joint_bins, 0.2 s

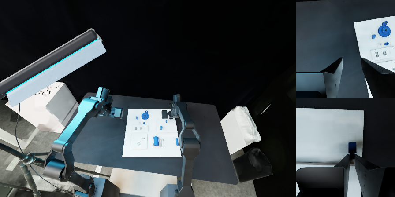R joints 2 128 102 -46 -1 -4, 504 -228 38, 32 2 -95, 11 -99 1, 6. L joints -9 93 92 -61 -1 -3, 386 189 211, 46 -6 -89, -11 -99 1, 32. Camera -44 -67 861, 66 4 -75, 7 -100 1

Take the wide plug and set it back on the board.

127 132 135 124 127 128 0 128 128 128 128 128 128 95
